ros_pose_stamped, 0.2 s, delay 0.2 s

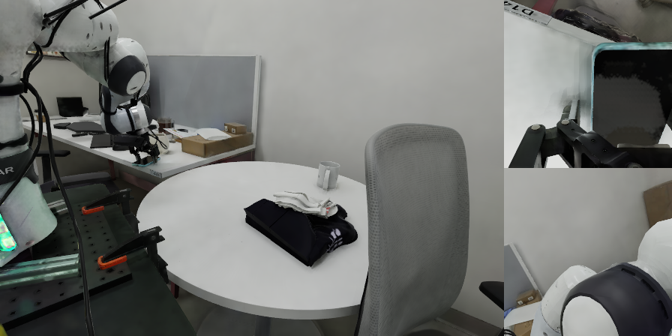R 434 680 1, 21 17 -96, -64 77 0, 79. Camera 85 -523 399, 61 72 -33, 78 -63 6
pose: {position: {x: 0.4345, y: 0.6796, z: 0.0008}, orientation: {x: -0.335, y: 0.932, z: 0.045, w: 0.131}}
gripper: {position: 0.0785}

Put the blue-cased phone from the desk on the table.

pose: {position: {x: 0.4586, y: 0.6166, z: 0.0588}, orientation: {x: -0.329, y: 0.935, z: 0.051, w: 0.125}}
gripper: {position: 0.0382}
